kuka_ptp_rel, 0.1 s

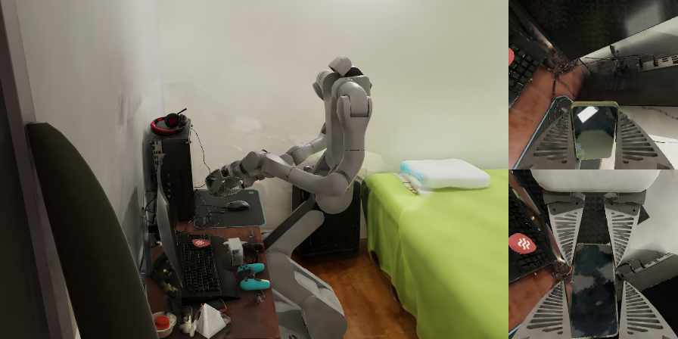R joints -114 -30 -25 -122 -37 -28 -12, 496 -155 222, 96 10 -28, 29 -51 81, 95. L joints 83 14 27 -111 -101 21 49, 526 -112 237, 57 -59 -58, 29 -51 81, 77. Camera 549 1780 1007, -11 -93 -34, -99 11 0

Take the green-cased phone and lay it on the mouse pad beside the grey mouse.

R: PTP_REL {A1 -0.07, A2 -0.04, A3 0.07, A4 -0.16, A5 0.03, A6 -0.06, A7 0.11}
R: GRIP(81.8)
L: GRIP(69.9)
